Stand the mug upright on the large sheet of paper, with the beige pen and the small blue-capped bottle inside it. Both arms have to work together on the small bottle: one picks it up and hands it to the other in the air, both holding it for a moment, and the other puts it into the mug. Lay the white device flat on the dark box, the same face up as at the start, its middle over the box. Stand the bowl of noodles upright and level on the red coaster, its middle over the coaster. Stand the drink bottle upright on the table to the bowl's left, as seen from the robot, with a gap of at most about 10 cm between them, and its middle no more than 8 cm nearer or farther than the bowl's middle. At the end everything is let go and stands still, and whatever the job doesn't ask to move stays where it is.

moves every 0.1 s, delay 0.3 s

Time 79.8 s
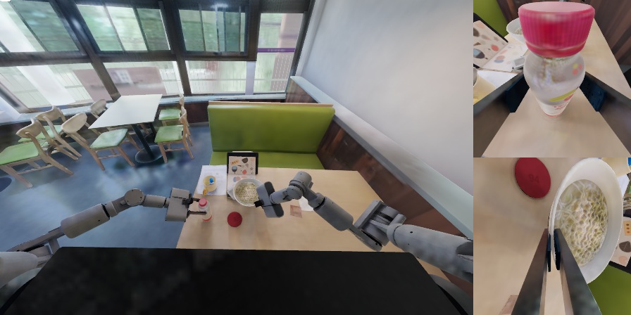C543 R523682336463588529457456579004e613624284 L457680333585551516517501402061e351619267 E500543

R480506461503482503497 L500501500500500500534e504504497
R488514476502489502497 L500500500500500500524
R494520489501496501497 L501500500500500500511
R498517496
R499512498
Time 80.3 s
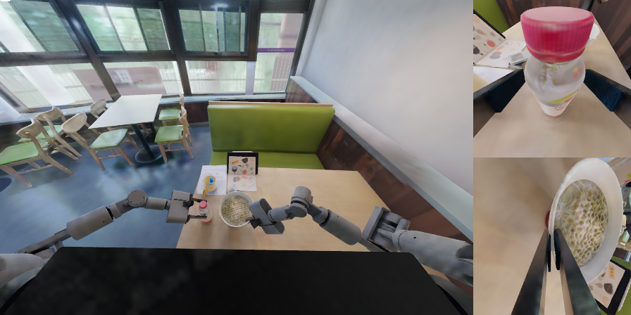C543 R514686319451585521439450561004e617626279 L458682334585550516517501402094e353621266 E500543

R499505500500500501533
R499501500500500501533
R500500500500500500524
R500500500500500500511
R497499501
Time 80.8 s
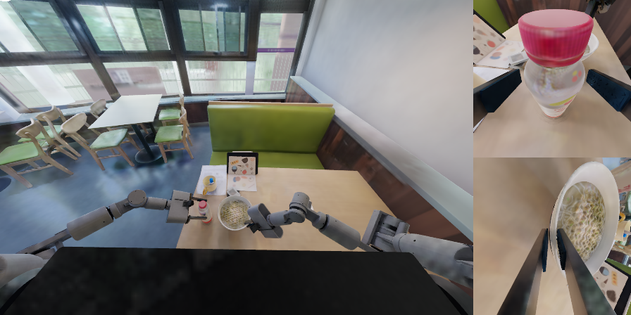C543 R514691319451584522439449561031e617628277 L458682334585550516518501402094e354622266 E500543

hold
hold
hold
R504492498 L493495499
R508484496 L487491498
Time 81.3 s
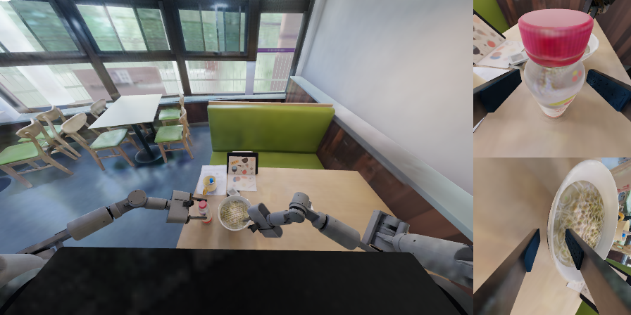C543 R514691319450584522439449560036e618627277 L458682334585550516518501402094e352621265 E500543

R513475494 L477485496
R517469494 L471479495
R514475496 L470479495
R510482497 L471480495
R505491498e508489510 L478485496
R501498500e506490510 L485490497
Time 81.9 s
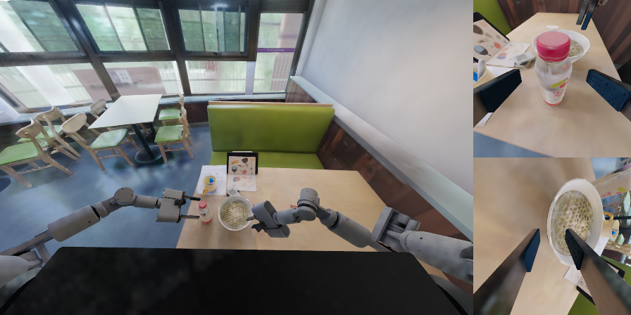C543 R519678316450584521439448560036e623624279 L445673331585550516518501402094e345615262 E500543

L493495498
L498499499
hold
hold
hold
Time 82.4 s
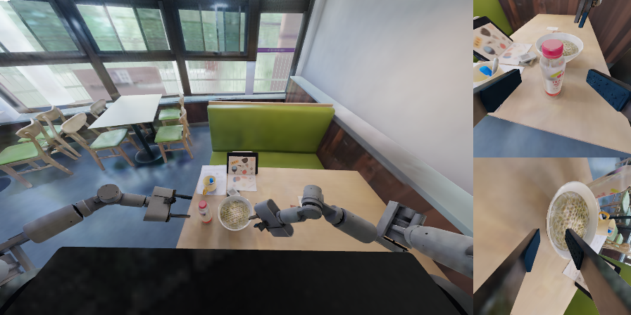C543 R520676316450584522439448560036e626621282 L440669330585551516518501402094e339611260 E500543

hold
hold
hold
hold
hold
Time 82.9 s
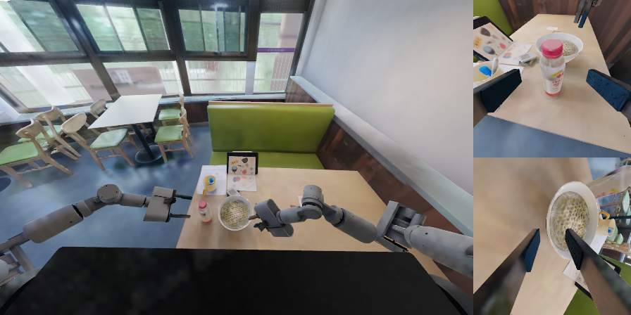C543 R520676316450584522439448560036e626621282 L440669330585551516518501402094e339611260 E500543

hold
hold
hold
hold
hold
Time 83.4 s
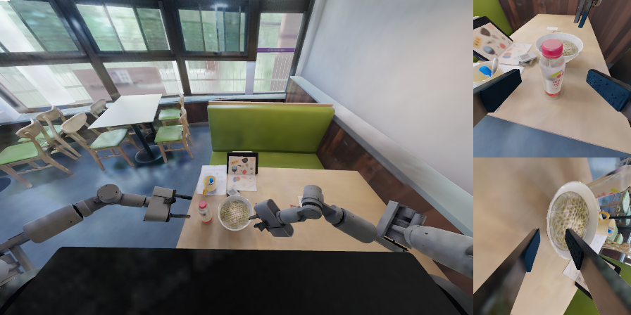C543 R520676316450584522439448560036e626621282 L440669330585551516518501402094e339611260 E500543

done
